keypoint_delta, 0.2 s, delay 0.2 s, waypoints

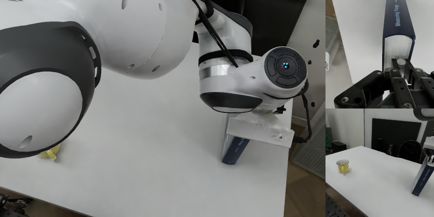R 233 677 468, 11 91 39, -97 1 26, 15. Camera 931, 0 82 57, 100 0 0

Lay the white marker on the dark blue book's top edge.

R506499500485499506513499498
